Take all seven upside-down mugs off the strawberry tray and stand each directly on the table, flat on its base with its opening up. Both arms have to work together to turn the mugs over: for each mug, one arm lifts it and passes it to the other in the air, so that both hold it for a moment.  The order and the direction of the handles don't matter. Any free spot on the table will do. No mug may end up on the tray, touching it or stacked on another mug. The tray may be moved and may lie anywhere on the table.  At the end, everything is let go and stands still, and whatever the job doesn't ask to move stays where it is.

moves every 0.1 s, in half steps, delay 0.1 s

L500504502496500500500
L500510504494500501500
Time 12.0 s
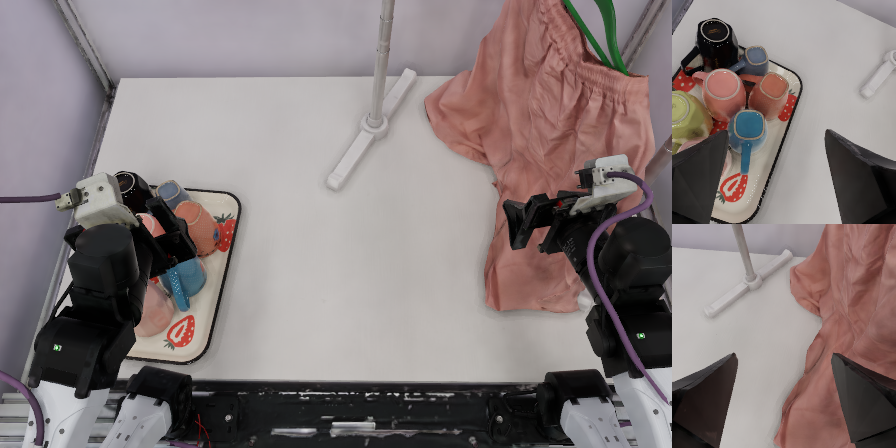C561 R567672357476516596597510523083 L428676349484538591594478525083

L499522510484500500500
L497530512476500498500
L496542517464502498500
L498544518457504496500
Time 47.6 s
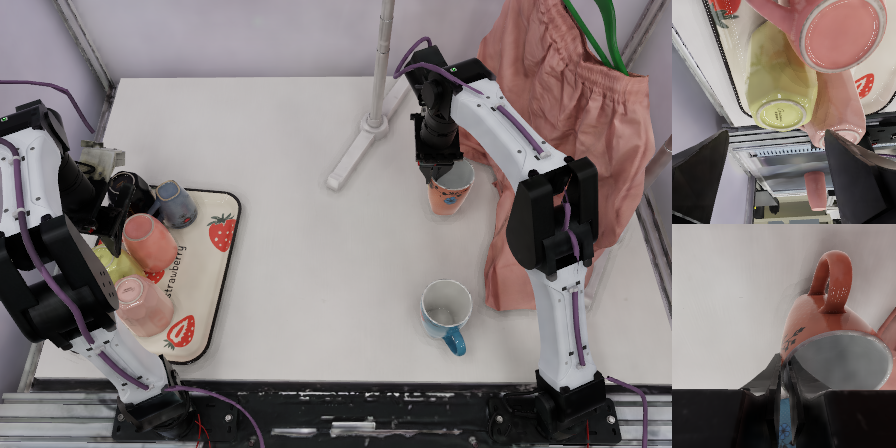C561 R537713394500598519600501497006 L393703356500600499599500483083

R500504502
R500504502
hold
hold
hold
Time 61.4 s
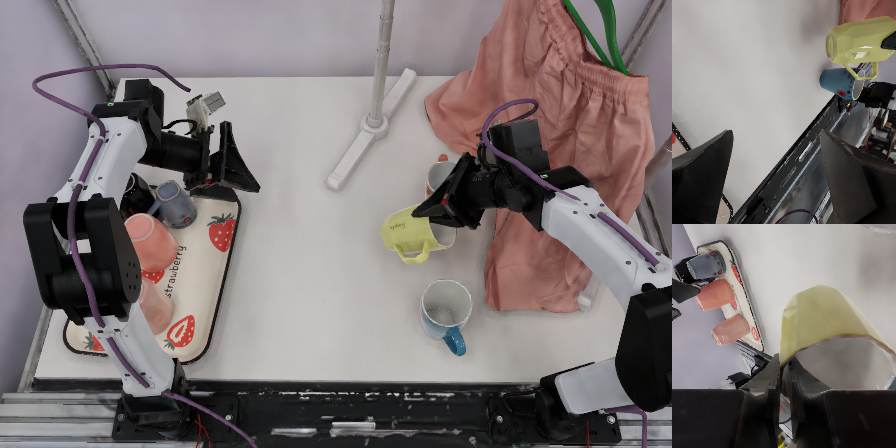C561 R528698367440571537564570469007 L454698380574565515567431473072

R514508495485506475495 L427524493494518537500
R518510494483506472495 L423526490492520541500
R518512496483508466495 L415524494493522547500
R518512496480510462495 L409524497493524551500
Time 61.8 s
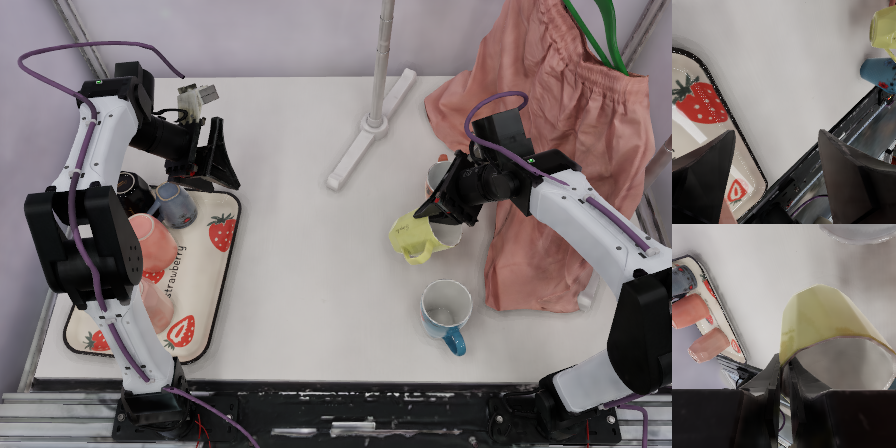C561 R529701369454582534574557464007 L443700386560579515577448465072

R523514494480512460495 L411526493491524551500
R527514489478514458495 L413526491489526553500
R529514487478516458495 L416528488487526554500
R531514485478518456495 L423528490485528554500
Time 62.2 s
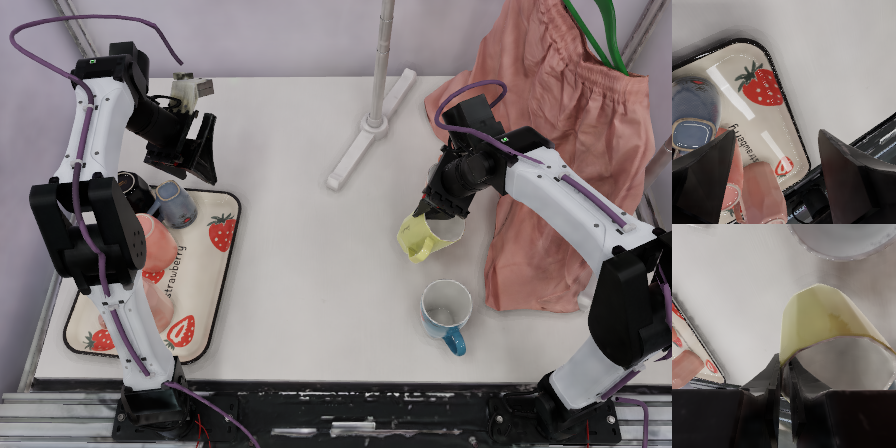C561 R530705371474592530584537460007 L431701390538591514585471456072

R528506481481516470495 L442524482484522538500
R530508479481516470495 L454526480481522536500
R534506479481516472495 L460526478481522534500
R530506481483516472495 L462524482483522534500
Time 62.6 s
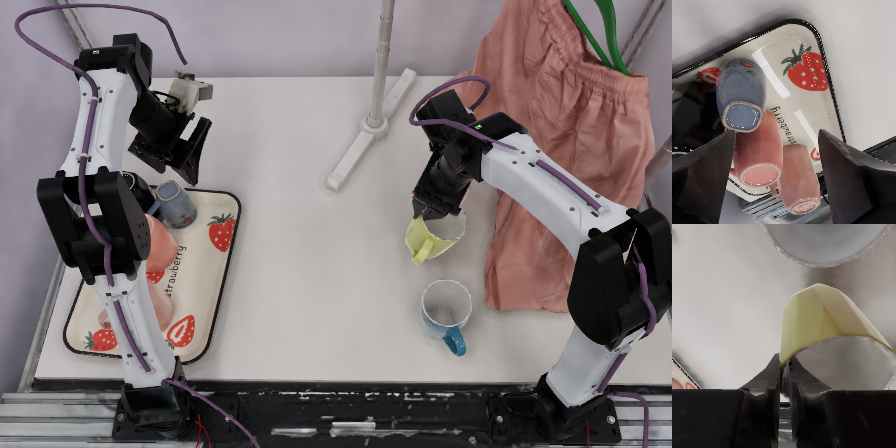C561 R531707371490596526587521455007 L423703393520597511586488450072

R526508479484514476495 L468526483483520528500
R528508477484514479495 L472526483482518522500
R530504477486512481495 L476526482482516518500
R528502479486512483495 L480526482481514516500
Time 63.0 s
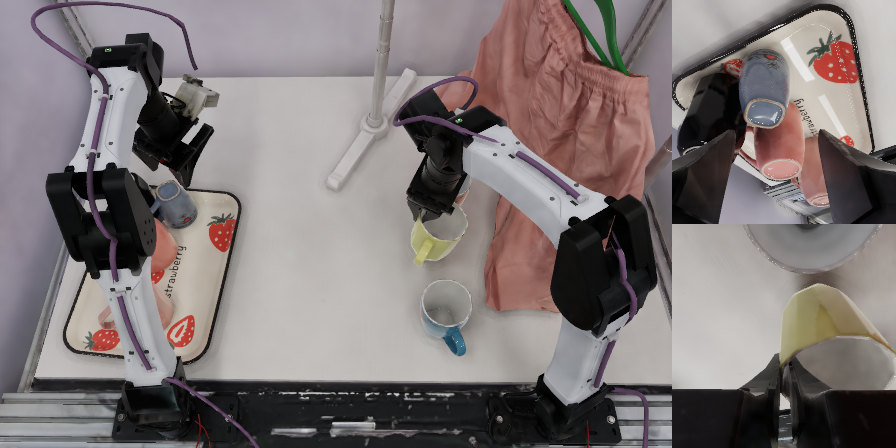C561 R531710371501597523587511452007 L420706394507599508583498445072

R526502479486512483495 L484524479481514516500
R526502477486512483495 L484522481483514514500
R526500477489510487495 L488520481485512512500
R528498475489510489495 L490516481487510507500
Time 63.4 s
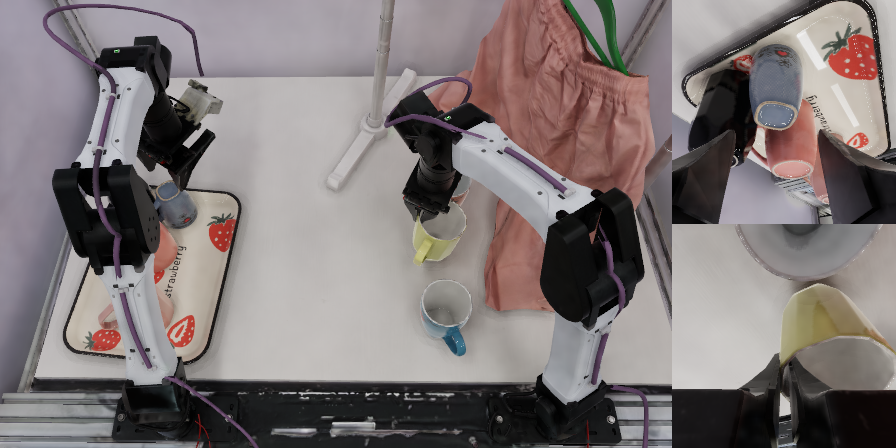C561 R531711372507597522587505451007 L418708394500600506581503442072

R528492475489508493495 L494514479486508503500
R526492477489508493495 L498514478486506501500
R524492478489508495495 L498514478486506499500
R524492478489508495495 L500514478486506499500
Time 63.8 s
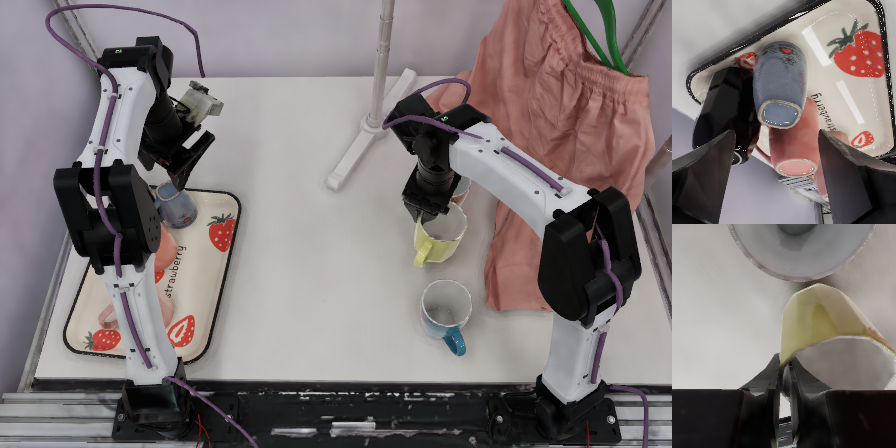C561 R531711372508597521586504450007 L417708394499600506581504441072

R522494478491506495495 L500514480486506499500
R518494482492506497495 L500512482488504499500
R513492489 L500506484490502499500
R509492493 L501502488
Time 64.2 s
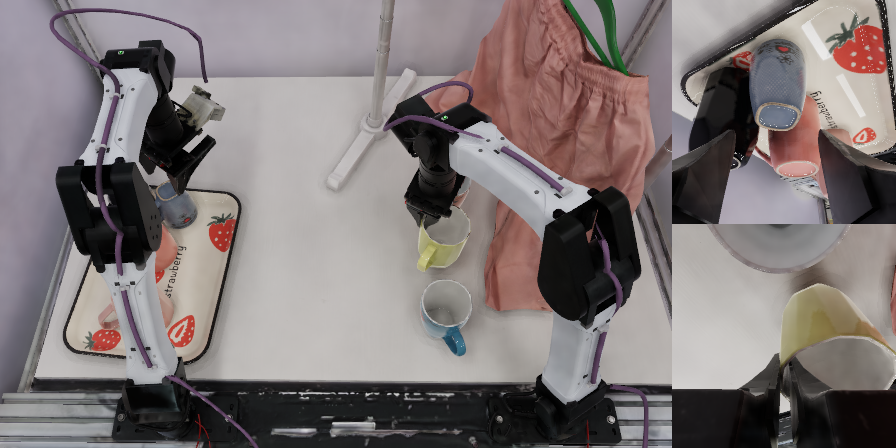C561 R533712369511598517585499448007 L417710393499600501579501439072

R504494500 L501498492
R502494500
R498494500
R498494500
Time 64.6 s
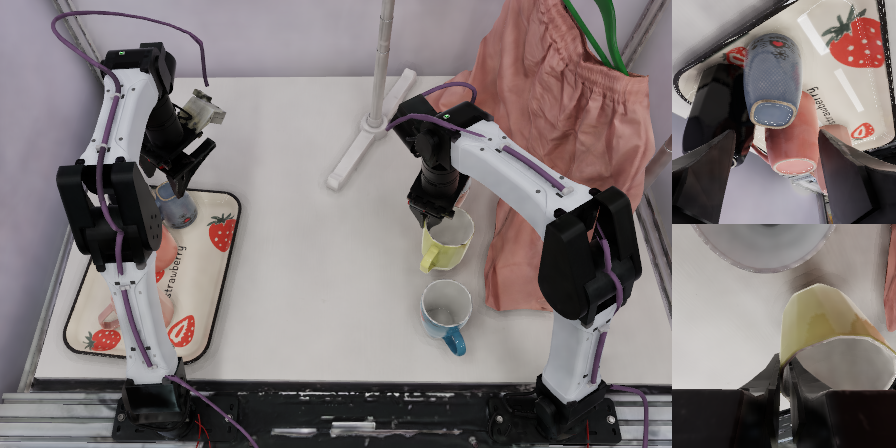C561 R534711369512598516585498447007 L417710392499600499579500439072

R498494500
R498496500
R498496500
R498496500
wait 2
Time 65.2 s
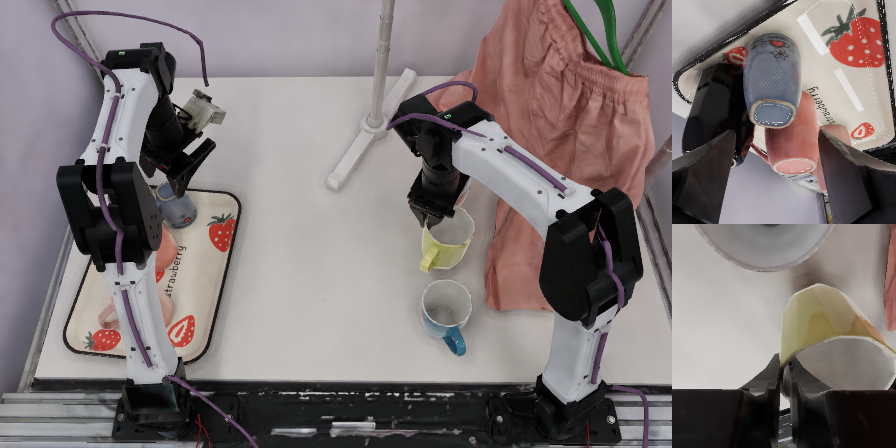C561 R534710369511598517585499447007 L417710392499600499579500439071

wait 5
R498514500 L498514502
R498524498 L496530502
R498530498 L496548502
R500532496 L497556506
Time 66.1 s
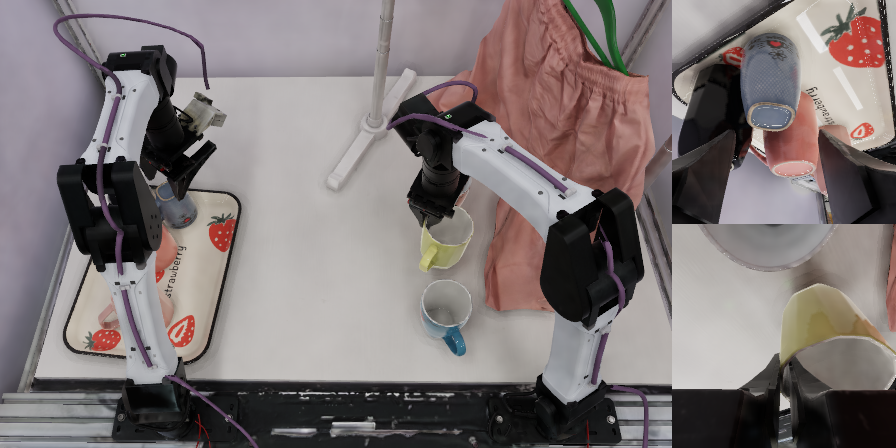C561 R533712369510598517585500447007 L417713391499600497579499439071

R500526496 L495548511506500499500
R500524496 L495538515510500501500
R500522496 L495528515510500501500
R501522494 L495520515508500501500
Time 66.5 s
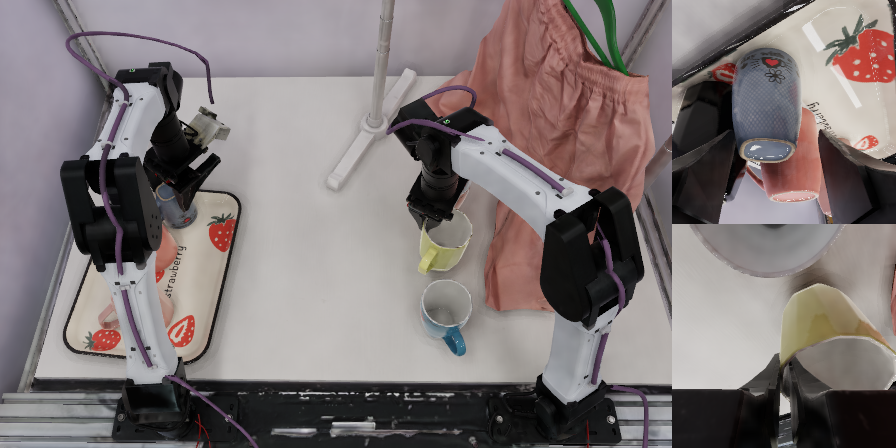C561 R533714369510598517585501447007 L417721390499600496579499439072

R501522494 L495510515508500499500
R501524492 L495506513508500499500
R501524494 L497508506
R501524494 L496508504
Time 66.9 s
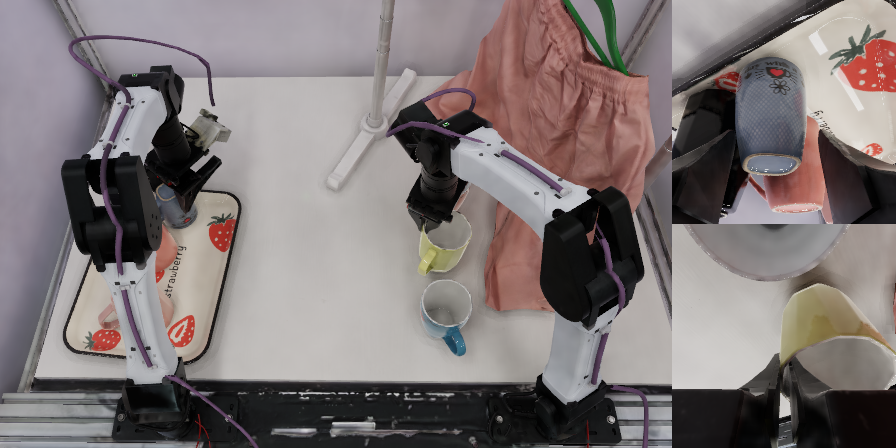C561 R533715369510598517585501447007 L417722391499600498579500439072

R501520494498498498529 L496504504504500500460
R501518494498498498529 L496502504504500500460
R501516492498498498524 L496500504504500500460
R501518492 L496500502504500500460
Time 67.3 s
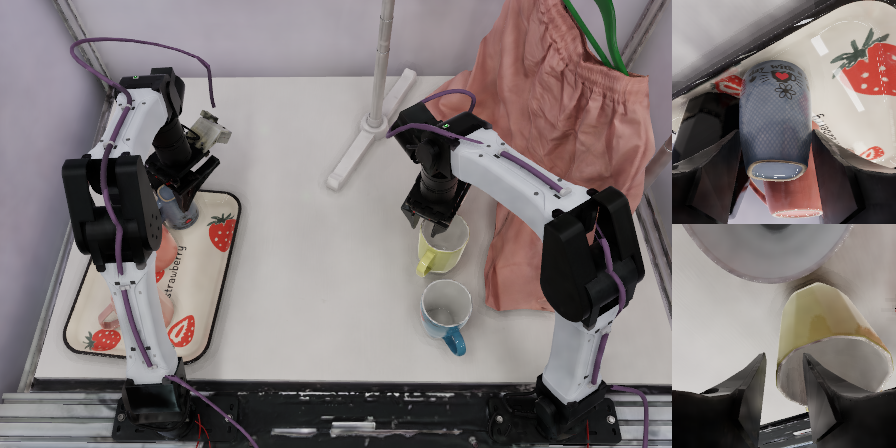C561 R533715369509598518585502447035 L417723392499600498579500439060

R503512492 L496488502502500500460
R503502494 L496476502
R502474496 L506448501502498498490
R502450496 L517418504504498496490
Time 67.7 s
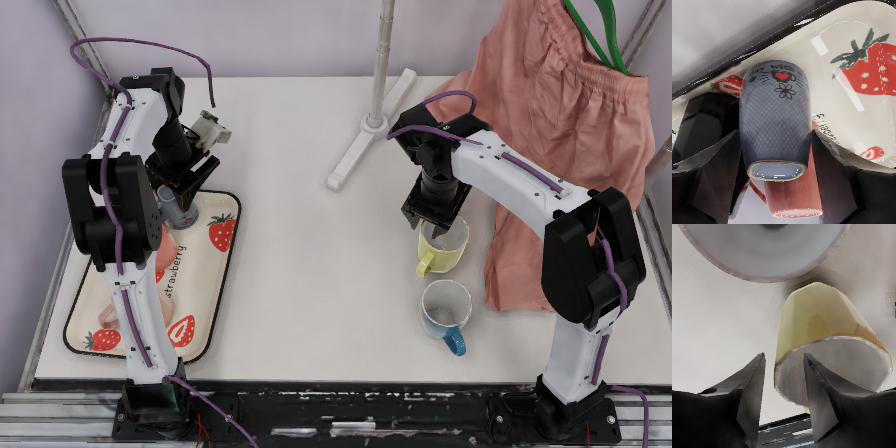C561 R534716369510598518585501447035 L417723392499600498579500439060

R493434495500498504500 L544416500503494490490
R489432491503498512500 L573432489498492482490
R488438479502496516500 L598456474491490475490
R490454479499496514500 L586466473492490477490
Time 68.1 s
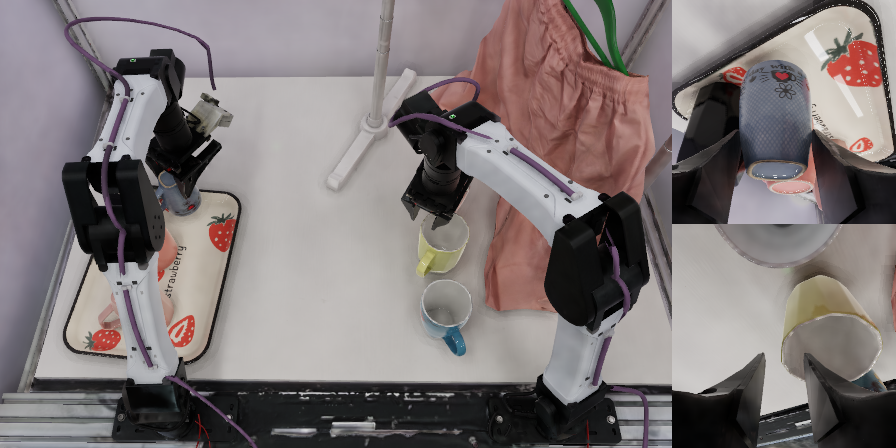C561 R532707369505598521585506448035 L424714392502600499579498439060

R484462481500494518500 L584462474493486475490
R480468482502492520500 L581460470493482473490
R476468480502492524500 L591456465493480469490
R482476484502492520500 L579456470495484472490
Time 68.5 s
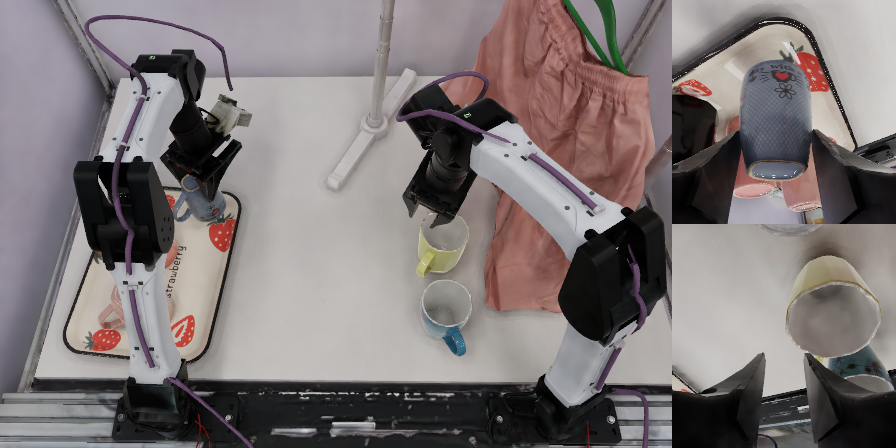C561 R530700366496597522585515450035 L434713389512599495582487444060

R479478486504492524500 L580448460495482468490
R475482488505492526500 L579440448493480467490
R475484486505492528500 L580438438492478463490
R471474487507490531500 L588436431490478459490
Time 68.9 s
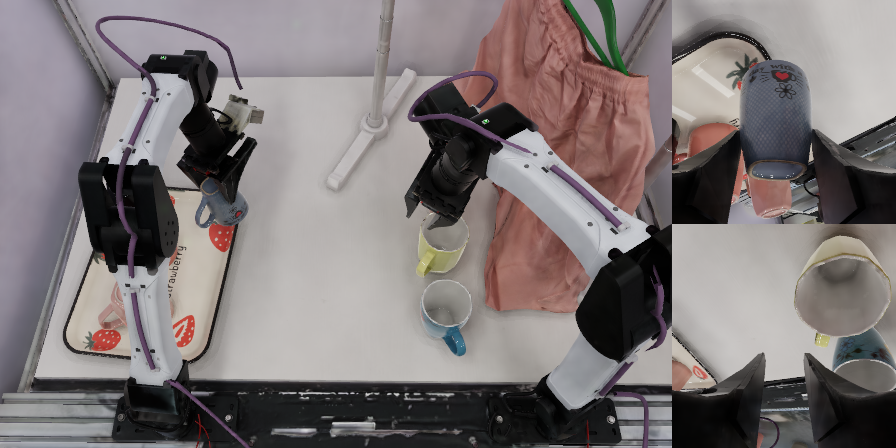C561 R528696363485596525584526452035 L444710385523597493583476450060

R467470489510490535500 L591438427488478455490
R469474493509490531500 L583444442490478457490
R467474493510488535500 L583446446489478453490
R465472493510488537500 L587444449491476451490
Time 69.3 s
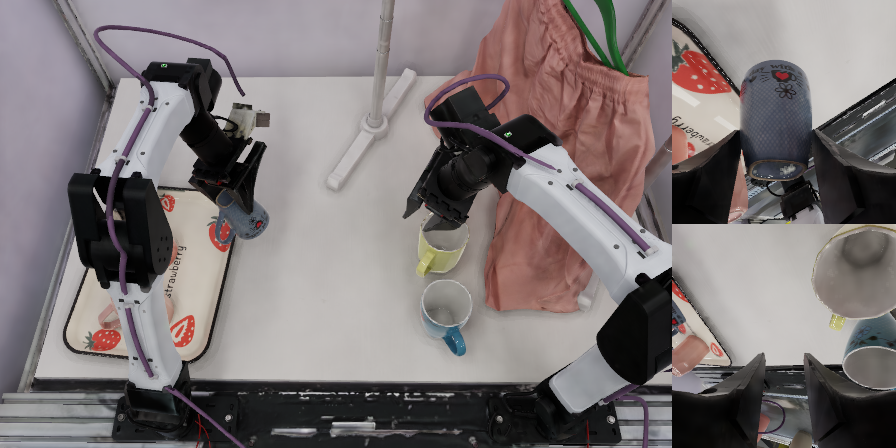C561 R526690360470591529581540456035 L453705375538592489583461459060

R467480495507490531500 L578450458493480454490
R465472495512488535500 L586444457493478450490
R461468496512488539500 L593438461492478444490
R470478499509490533500 L575448470495482452490
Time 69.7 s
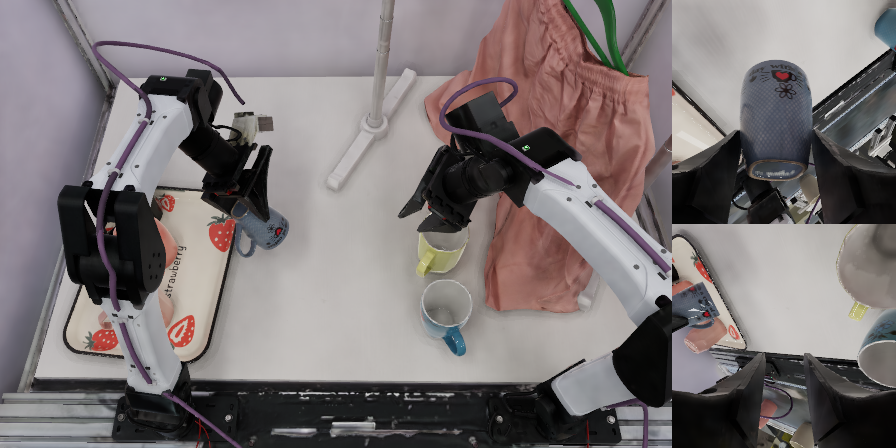C561 R523687357456584531575553461035 L462701367554584489578446470060

R468472499512488535500 L577442468495480448490
R464468500512488541500 L577438470494478444490
R463470496512486545500 L581434464492476437490
R463462496515486551500 L583426466491478431490
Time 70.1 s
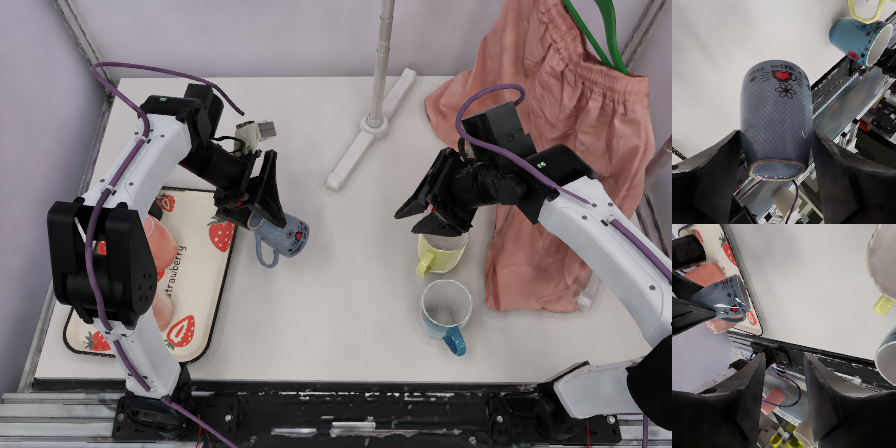C561 R521684355442575532567566467035 L470699361568573491570432481060

R464456498517484553500 L580422472493480426490
R464454498517484555500 L574422477495480424490
R464454498517482555500 L564420480495484424490
R466454497517482555500 L559416482496486424490
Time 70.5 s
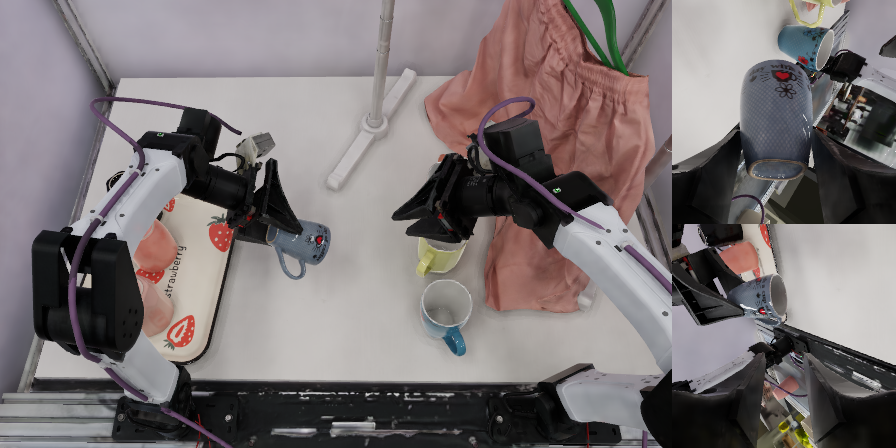C561 R519680353426558534552581474035 L478695355585553498553415493060

R468452499517482555500 L547410491499492426490
R472450499519480554500 L539410492499498430490
R476448496519480554500 L532410495502504438490
R477448494521478554500 L525412493502508443490
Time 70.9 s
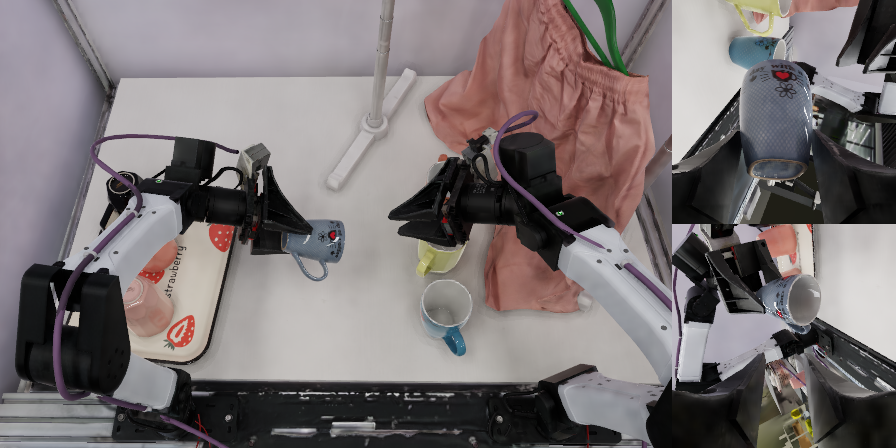C561 R517677352414539532534592481035 L483691353595530505530405502060

R479448492521478552500 L527414487505512451490
R481448492523478550500 L526418483508514457490
R485452493520482540500 L520426482511514467490
R490460497517486530500 L516432482514514475490
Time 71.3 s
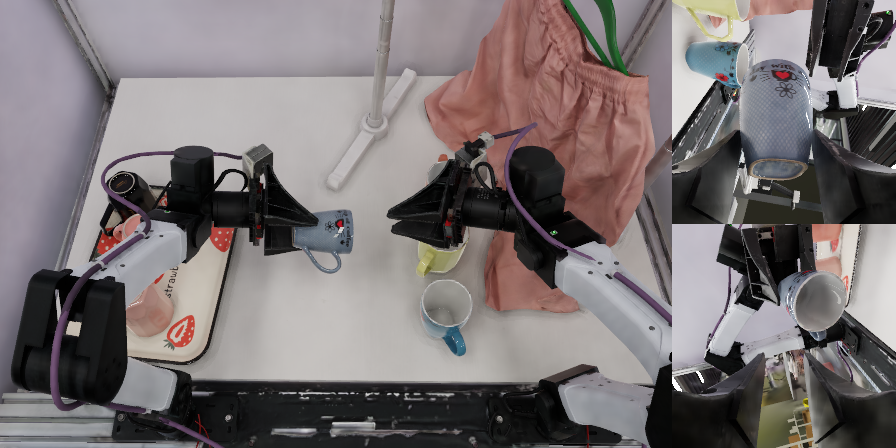C561 R515673350406517528514598489035 L487686353599514505513401507060

R492470499514488523500 L515442484514512479490
R492482499510490519500 L516452482512512483490
R494492499508490515500 L516464480509512485490
R494496501505490514500 L517468484507510487490
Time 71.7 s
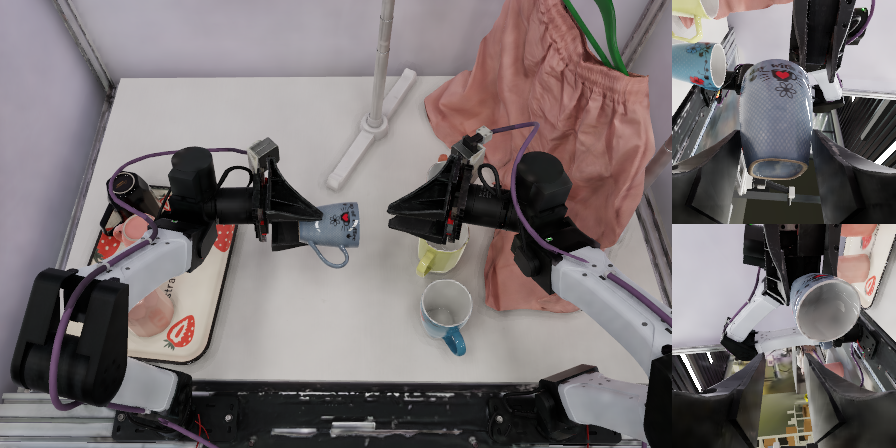C561 R515669349404506526505600495035 L490680352600507504507400504060

R494496501505492512500 L513476487507508489490
R494498501503494510500 L509484491505508491490
R496504500503496506500 L503490494505506493490
R496506502500496504500 L502492498506504495490
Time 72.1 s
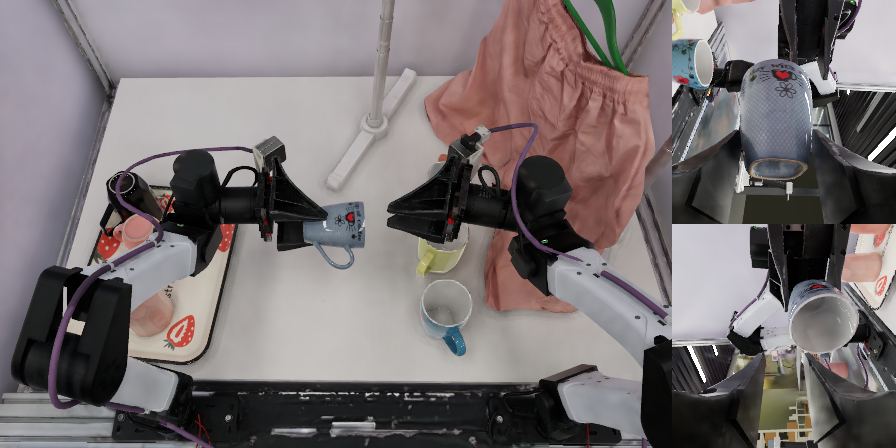C561 R515667349403502524501600497035 L492678351600503502503400504060

R496508504 L502494496506504495490
R496510504 L502494496506504497490
R496510502 L500496496506504497490
R498506500 L500496496504504498490
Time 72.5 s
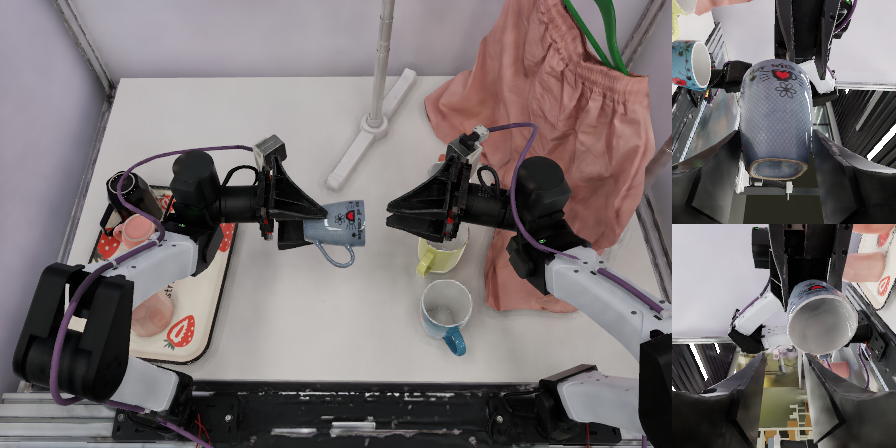C561 R514668350403501523500600496035 L492678351600502501502400503060

L500498496
hold
hold
hold
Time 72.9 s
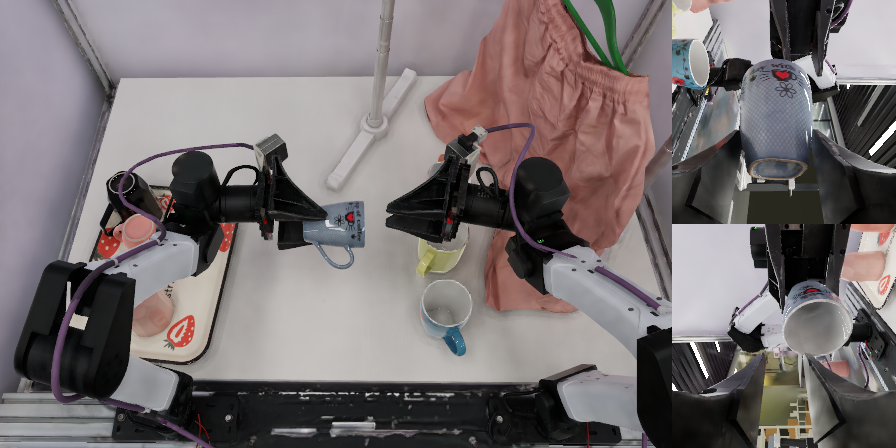C561 R514668349403500523500600497035 L492677350600501500501400501060

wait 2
R484502502
R468502503
R444502506
R424496505
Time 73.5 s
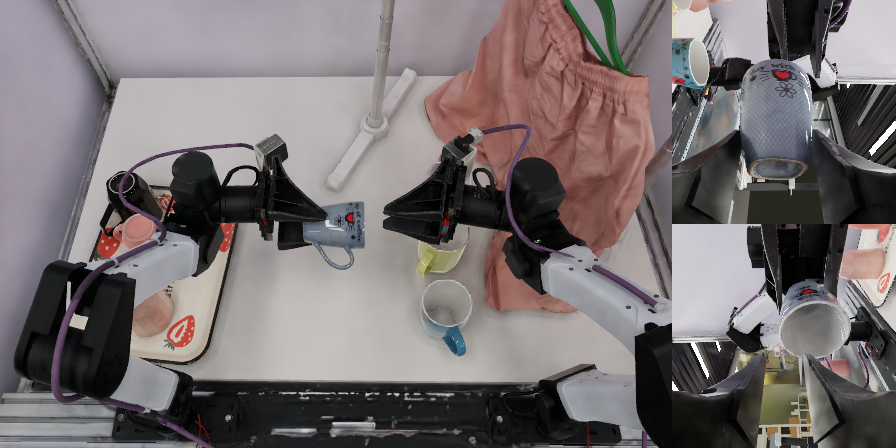C561 R511670349402502521501600494035 L492677350600501500501400501060

R429484511506504501500
R439470518510508503500
R458468520511508505500
R468470519511508505500
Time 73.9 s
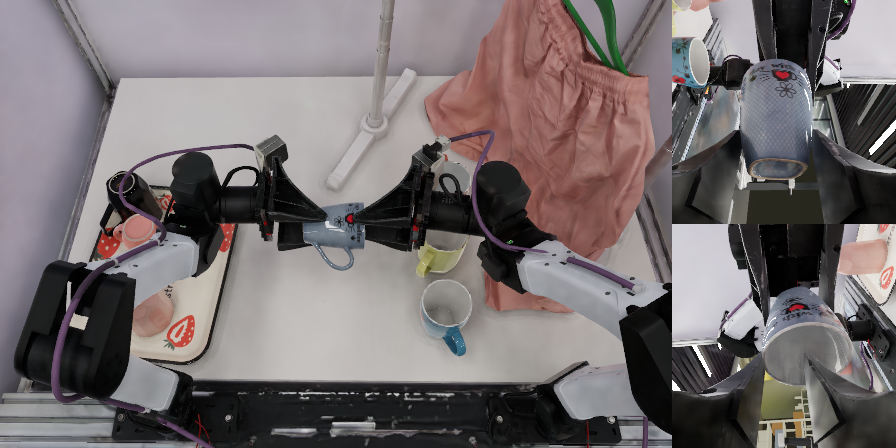C561 R501672348402504519502600492035 L492677350600501499501400501060

R476472516511508505500
R477470514511506505500
R481468512511504505466
R483468512511504505466
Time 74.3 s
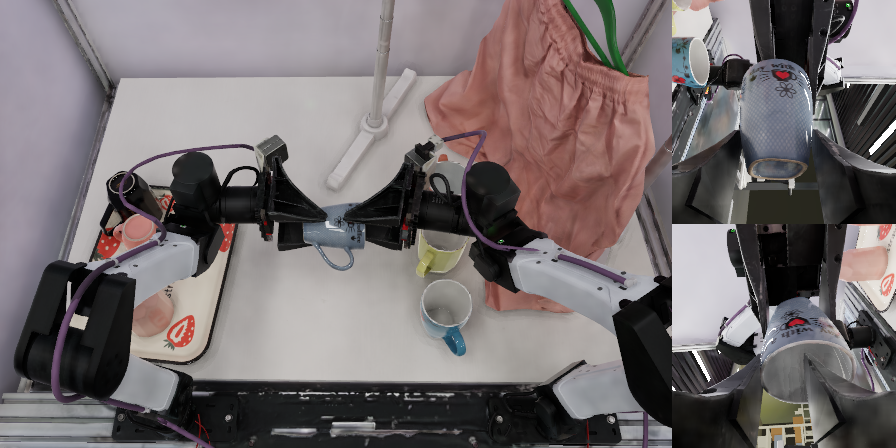C561 R499671349402503521501600494023 L492678350600502499502400502060

R487476509508504503478 L500496502
R489492507502504500495 L500494502
R488492505502502500494 L500494502506500499490
R488492505502502500494 L500494502506500499490
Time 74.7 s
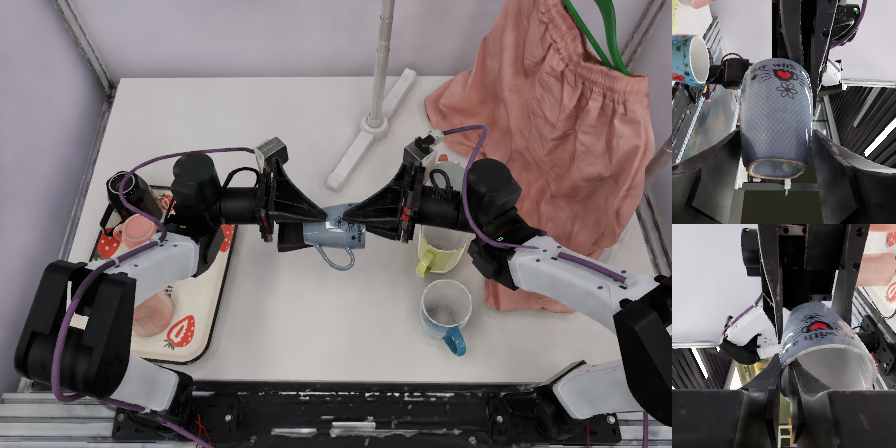C561 R499670350402501521500600496007 L491678350600502499502400504060

R488492505 L500494502506500499490
R488492505 L500494502506500499490
R492492505 L504494500506500499490
R492492505 L504494500506500499490
R494492505 L504494500506500499524
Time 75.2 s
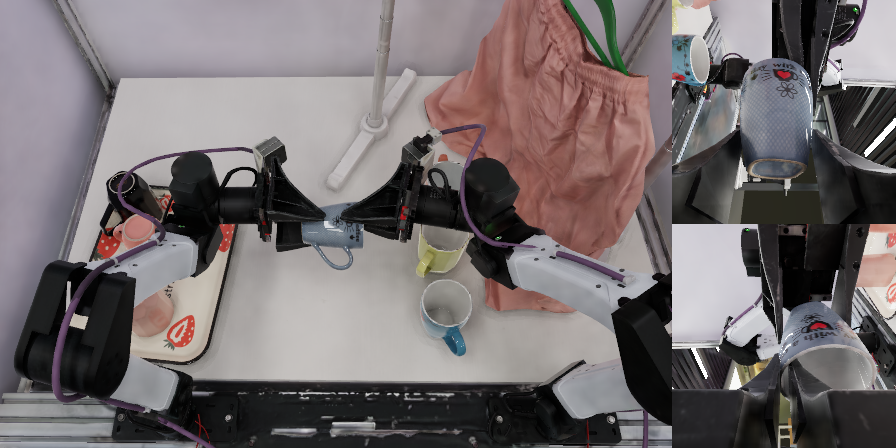C561 R498670350402501521500600497007 L491678350600502500502400504060

R494492505 L502494500506500499524
R500492504 L490494499506502499522
R516484502 L478494502
R542476502508502503494 L454500503506498501500
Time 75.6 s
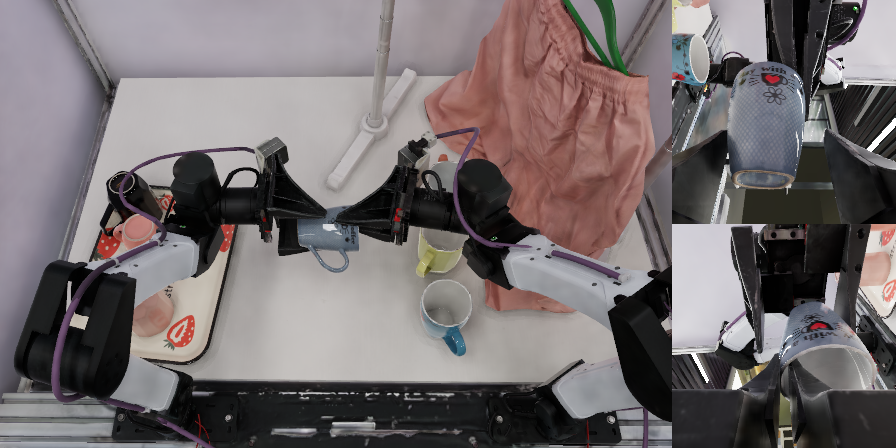C561 R497672350402504522503600493007 L491678350600502499502400503082

R562474500508500503494 L436506500506498503500
R584488500510500495494 L437520494507496507500
R594506495509496485494 L448534485507496511500
R573518485506492483494 L470536481503500510500
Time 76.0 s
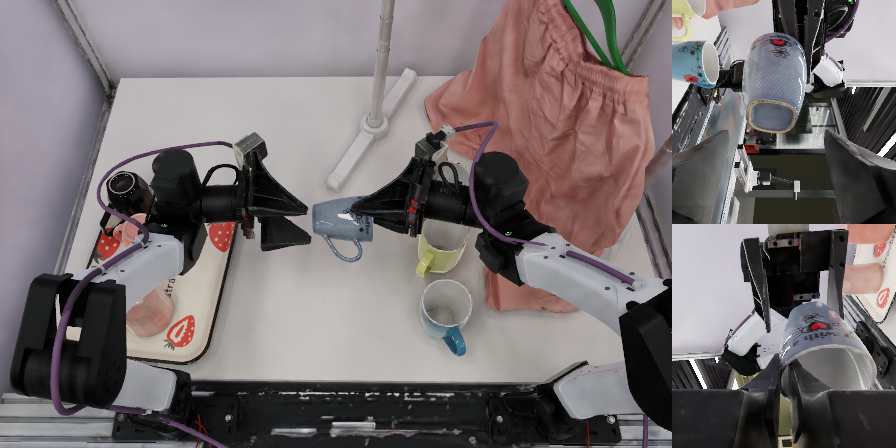C561 R506670354404505527504600496007 L483679352600504505504400497082

R555542489500490476494 L474542480501498514500
R542552496499490470494 L474542480502496516500
R527560509498490464494 L468544483504494524500
R515560525502492460494 L464544483509494527500
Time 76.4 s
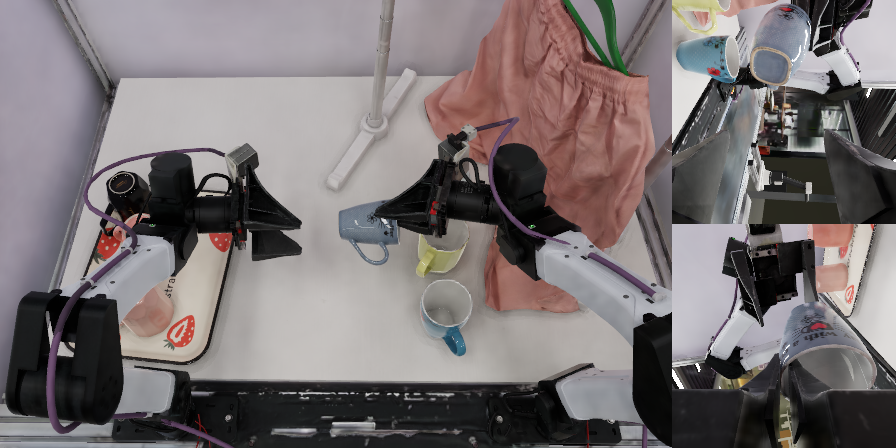C561 R512677355406520527519598494007 L480685349599511507512401494082

R503568532502492458494 L458546484508494535500
R499576534500494456494 L452550479506496542500
R497572528500494456494 L439550474505498548500
R497562526500494456494 L429548471503502552500
